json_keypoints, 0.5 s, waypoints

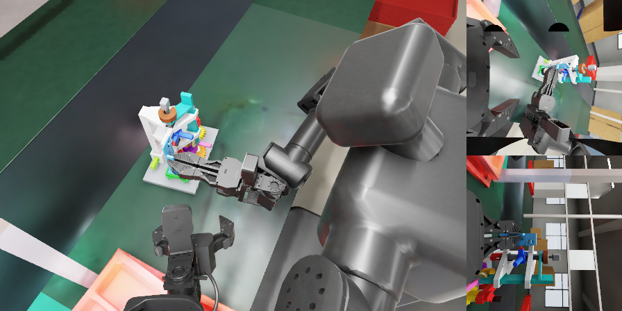R 425 31 190, 98 20 4, 20 -98 1, 6. L 297 137 191, 40 -58 -71, -82 -57 0, 108. Camera 101 321 886, 25 -46 -85, -88 -47 0
{"right": {"points": [307.6, 6.5, 185.1, 422.4, 43.4, 189.7, 427.6, 18.1, 190.0]}, "left": {"points": [248.3, 206.1, 276.0, 244.3, 100.4, 190.6, 349.1, 173.5, 190.7]}}

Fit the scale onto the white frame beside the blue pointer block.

{"right": {"points": [307.6, 6.6, 177.3, 423.0, 40.5, 180.5, 427.1, 21.0, 181.0]}, "left": {"points": [248.4, 206.2, 276.0, 244.4, 100.5, 190.7, 349.2, 173.6, 190.7]}}
